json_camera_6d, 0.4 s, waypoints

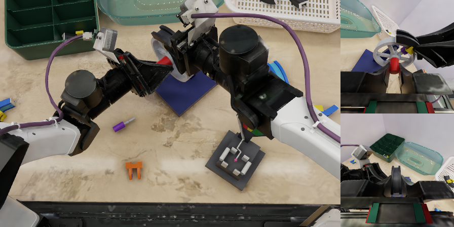R 7 -145 698, -65 -60 47, 74 -63 22, 30. L -15 -103 768, 74 -63 23, 47 26 -84, 24. Camera 848, -1 -33 -94
{"right": {"position": [0.007, -0.145, 0.698], "rotation": [-0.168, -0.493, -0.854, 0.744, -0.632, 0.218], "gripper": 0.030}, "left": {"position": [-0.015, -0.103, 0.768], "rotation": [-0.469, -0.733, -0.493, 0.475, 0.261, -0.840], "gripper": 0.024}}

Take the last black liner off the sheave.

{"right": {"position": [0.007, -0.145, 0.698], "rotation": [-0.169, -0.494, -0.853, 0.743, -0.632, 0.219], "gripper": 0.016}, "left": {"position": [-0.018, -0.106, 0.767], "rotation": [-0.464, -0.703, -0.539, 0.506, 0.288, -0.813], "gripper": 0.048}}
